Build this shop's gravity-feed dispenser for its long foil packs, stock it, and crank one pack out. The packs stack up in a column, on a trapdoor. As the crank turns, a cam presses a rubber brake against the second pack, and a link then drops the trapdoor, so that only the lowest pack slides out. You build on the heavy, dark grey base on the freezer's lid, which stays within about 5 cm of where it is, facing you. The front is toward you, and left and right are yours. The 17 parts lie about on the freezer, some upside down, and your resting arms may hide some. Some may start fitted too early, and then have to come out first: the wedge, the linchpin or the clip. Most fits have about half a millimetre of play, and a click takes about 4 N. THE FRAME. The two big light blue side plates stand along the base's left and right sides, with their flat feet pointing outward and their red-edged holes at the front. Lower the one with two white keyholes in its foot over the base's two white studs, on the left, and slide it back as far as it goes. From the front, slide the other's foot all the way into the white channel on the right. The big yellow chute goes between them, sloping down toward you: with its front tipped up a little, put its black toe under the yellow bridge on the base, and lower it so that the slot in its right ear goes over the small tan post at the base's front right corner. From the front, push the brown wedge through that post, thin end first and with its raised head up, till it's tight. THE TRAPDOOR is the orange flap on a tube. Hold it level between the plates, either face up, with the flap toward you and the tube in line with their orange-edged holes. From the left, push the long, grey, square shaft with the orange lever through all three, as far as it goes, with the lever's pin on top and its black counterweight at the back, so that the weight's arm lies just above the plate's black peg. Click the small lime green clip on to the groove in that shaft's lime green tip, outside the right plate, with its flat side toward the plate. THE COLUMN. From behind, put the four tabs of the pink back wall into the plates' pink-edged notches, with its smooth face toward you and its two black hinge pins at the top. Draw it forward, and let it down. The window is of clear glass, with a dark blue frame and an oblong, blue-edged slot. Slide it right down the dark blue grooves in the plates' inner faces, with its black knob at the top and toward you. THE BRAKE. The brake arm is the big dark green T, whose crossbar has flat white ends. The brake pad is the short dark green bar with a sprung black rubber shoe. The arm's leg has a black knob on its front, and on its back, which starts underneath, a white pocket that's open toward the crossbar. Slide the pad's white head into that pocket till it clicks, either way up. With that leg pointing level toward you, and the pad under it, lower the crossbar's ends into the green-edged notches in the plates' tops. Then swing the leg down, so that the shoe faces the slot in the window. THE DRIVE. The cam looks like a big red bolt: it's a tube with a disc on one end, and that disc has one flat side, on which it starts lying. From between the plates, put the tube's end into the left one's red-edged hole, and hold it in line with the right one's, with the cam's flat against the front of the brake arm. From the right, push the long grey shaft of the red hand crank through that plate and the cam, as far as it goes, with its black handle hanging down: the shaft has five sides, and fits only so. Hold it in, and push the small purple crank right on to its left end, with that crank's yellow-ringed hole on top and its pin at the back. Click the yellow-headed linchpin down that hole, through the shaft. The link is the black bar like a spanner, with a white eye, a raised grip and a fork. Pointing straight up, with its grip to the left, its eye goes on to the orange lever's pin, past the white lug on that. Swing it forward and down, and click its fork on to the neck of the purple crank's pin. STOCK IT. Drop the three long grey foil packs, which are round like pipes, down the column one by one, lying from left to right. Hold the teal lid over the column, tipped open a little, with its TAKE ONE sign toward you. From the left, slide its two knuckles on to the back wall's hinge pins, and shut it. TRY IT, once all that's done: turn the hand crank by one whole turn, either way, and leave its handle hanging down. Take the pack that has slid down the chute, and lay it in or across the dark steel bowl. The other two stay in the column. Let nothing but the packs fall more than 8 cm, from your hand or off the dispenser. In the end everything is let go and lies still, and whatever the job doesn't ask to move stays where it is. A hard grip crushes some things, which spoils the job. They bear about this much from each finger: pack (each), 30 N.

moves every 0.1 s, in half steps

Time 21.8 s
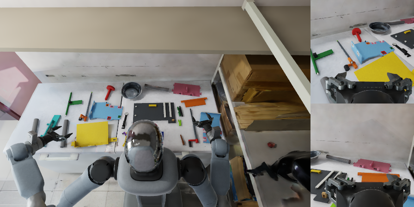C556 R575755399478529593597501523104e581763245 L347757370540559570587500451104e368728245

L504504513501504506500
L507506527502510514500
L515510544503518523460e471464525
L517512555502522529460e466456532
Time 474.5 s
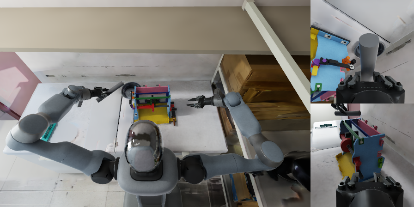C556 R554741412422555530536500593040e627692301 L418732434552561559435484574031e376642310

L556466519504514502500
L558464517506514503500
L558466517506514503500
L559470513504516502500
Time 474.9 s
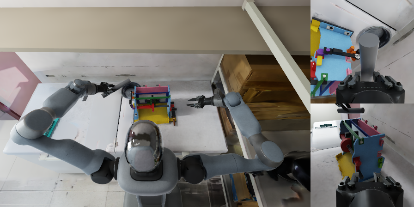C556 R554741412422555530536500593040e627692301 L429726437557561555443481580031e379640314

L563472512503516504500
L561472512505514505500
L563476508506516503500
L566478506504516502500
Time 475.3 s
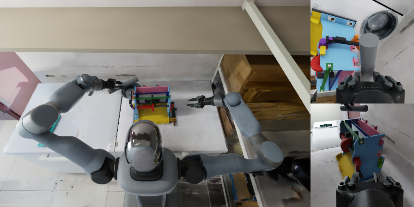C556 R554741412422555530536500593040e627692301 L444720438562561549455477586031e385637320

L566482506503516504500
L566482504503516504500
L566486502503516504500
L566488500503516504500
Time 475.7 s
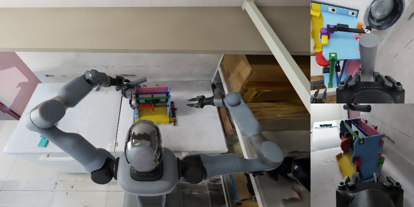C556 R554741412422555530536500593040e627692301 L459717438566562542466474590031e391635325

L569492499503516504500e519500525
L569494499503516504500e519500527
L567496498503514504500
L567502498503514504500
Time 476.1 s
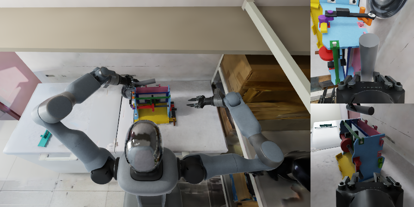C556 R554741412422555530536500593040e627692301 L474717437568564536478471593031e396634330

L567510498501516504500
L565512498501516506500
L557514499503512504500
L546514500502510502500
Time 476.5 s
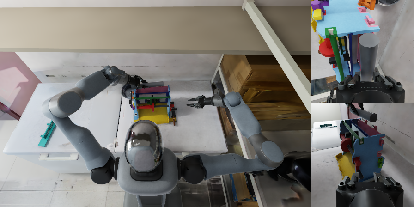C556 R554741412422555530536500593040e627692301 L486719436570565530488470595031e403634336

L534516500499508504500
L520506504
L516504504502502500500
L516508502502504500500
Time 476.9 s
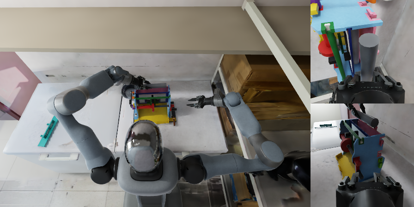C556 R554741412422555530536500593040e627692301 L492722436570567527493470595031e406635340

L518508500
L508506503
L501508504
L498512504
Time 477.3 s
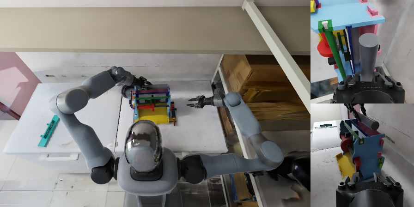C556 R554741412422555530536500593040e627692301 L494724436570566526494469595031e407636341

L498514502e487510506
L498514502e487510506
L498508502
hold
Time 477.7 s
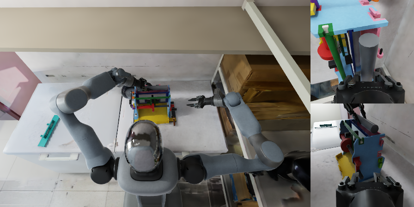C556 R554741412422555530536500593040e627692301 L493727435570567526494469595031e406637342

hold
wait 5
L502504500
L502510498
L500510498
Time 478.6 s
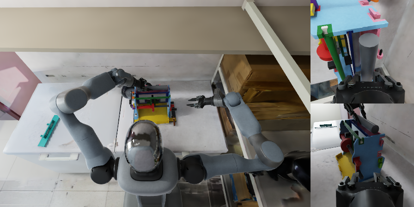C556 R554741412422555530536500593040e627692301 L493728436570566526494469595031e406637343

L501510496
L502512496
L501510496
L500506498
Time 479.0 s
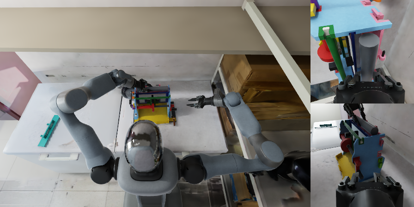C556 R554741412422555530536500593040e627692301 L494729435570566526494469595031e406638343

hold
hold
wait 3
L500502500502500502514
L500500500502500502509
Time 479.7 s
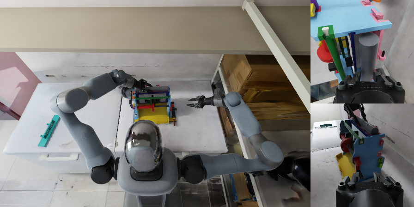C556 R554741412422555530536500593040e627692301 L494729435570567526494469595037e406637343

L498500500500500500505
hold
hold
hold
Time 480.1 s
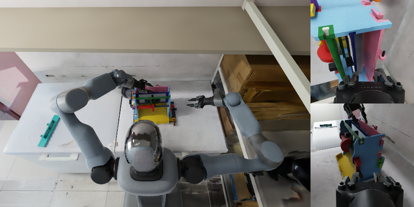C556 R554741412422555530536500593040e627692301 L494729435570567526494468595040e406637343

L494494499
L488488497
L469468490
L452454482
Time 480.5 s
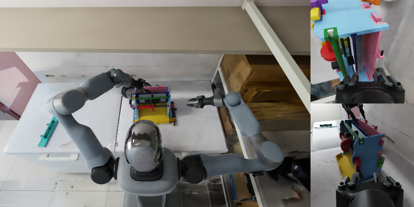C556 R554741412422555530536500593040e627692301 L490725434570566526494469595040e403637340

L448458499499496496500
L450472514497494494500
L440482525497490494491
L436484528499488492491
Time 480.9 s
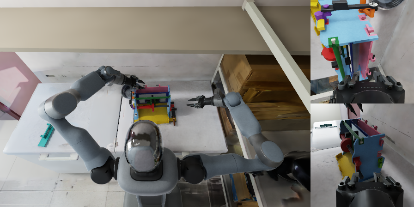C556 R554741412422555530536500593040e627692301 L478720436572564528488471595035e396637336

L434486528499488492493
L434492526497490492500
L432496526497490492500
L430502525497488492500
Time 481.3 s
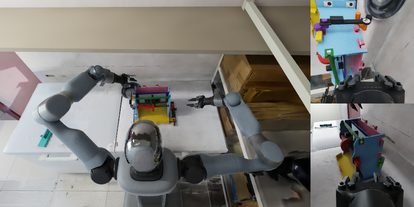C556 R554741412422555530536500593040e627692301 L464718441573560533479474594031e389641334

L432506524495488491500
L433512522495490493500
L433514522497490494500
L433518520497490492500
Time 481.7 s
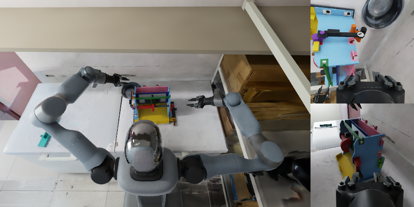C556 R554741412422555530536500593040e627692301 L452720445573558536472478593031e384645334

L433522518497488492500
L432526516497488494500
L434524512497490494500
L434526512495490493500
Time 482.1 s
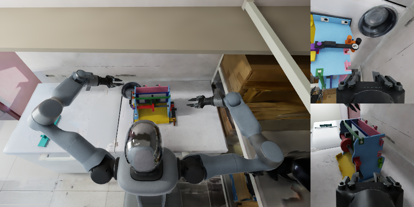C556 R554741412422555530536500593040e627692301 L437725448574554540463482591031e378651333

L434528512495490493500
L432528510497488496500e469532494
L431528507497488496500e469532490
L435526506497490494500
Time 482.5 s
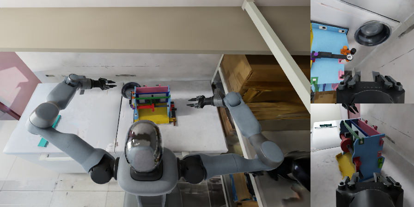C556 R554741412422555530536500593040e627692301 L423731449573552544455487589031e372658332

L437528504497490494500
L431530501497488494500
L432530499497488496500
L434528498499488496500
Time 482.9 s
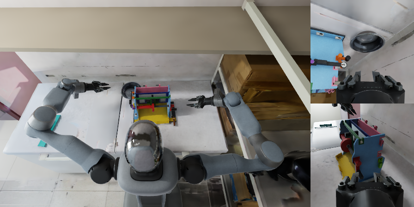C556 R554741412422555530536500593040e627692301 L409737450571550549448491585031e368663330

L434526494499490494500
L432528493497490494500
L430528493497488496500
L433526491499488496500
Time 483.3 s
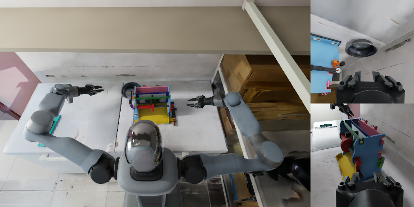C556 R554741412422555530536500593040e627692301 L396742448569548554441494581031e364668328

L433526489499488496500
L433526488497488496500
L433524486497488496500
L434526484499488496500
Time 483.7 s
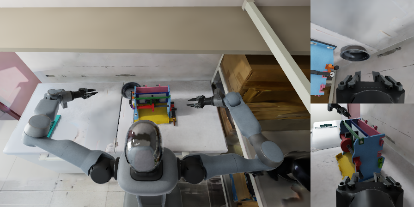C556 R554741412422555530536500593040e627692301 L382747445566547559435498576031e360673324

L434526482499488496500
L434526480497488496500
L434524482498490498500
L434524480498488498500
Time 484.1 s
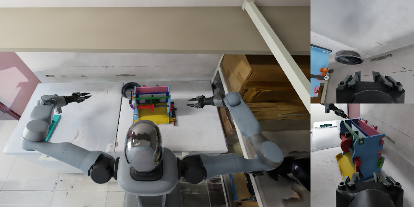C556 R554741412422555530536500593040e627692301 L369752441563546563429501570031e357677321

L433522475499488496500
L435520476499488496500
L435522476498488498500
L435522472498488498500
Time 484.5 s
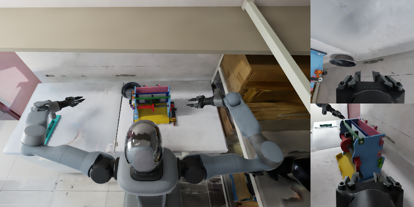C556 R554741412422555530536500593040e627692301 L356756436558545568423503564031e354682316

L435522470498488498500
L438520468498488498500
L437516470498488498500
L438516468498488498500
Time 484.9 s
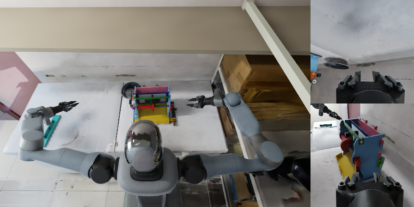C556 R554741412422555530536500593040e627692301 L343761429553545572418505557031e352686311

L438516466498488498500
L438516464498488498500
L438514464500486498500
L440514462500486498500
